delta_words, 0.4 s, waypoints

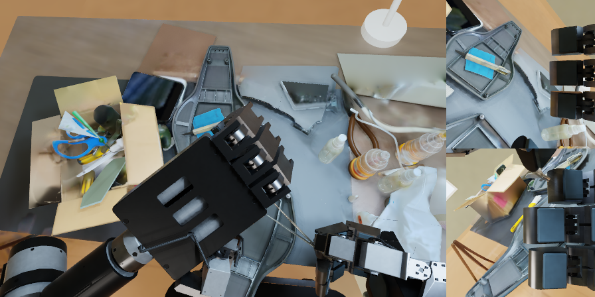R 106 489 4, -98 3 21, -3 -100 -2, 0, tips -108 -76 122, -91 -87 108, -55 -88 104, -34 -107 99. L -6 408 84, -3 92 39, 28 -37 89, 37, tips -113 67 130, -105 109 132, -82 128 130, -58 145 122. Camera 613, -8 95 32, 100 8 0

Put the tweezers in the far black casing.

R left 60 up 31 away 49 tipaway 14 ccw 17 tipright 2t500500500i500500500m500500500r500500500 L right 10 up 18 near 43 tipaway 5 cw 8 tipright 3 close 1t499500500m500500500r500500500
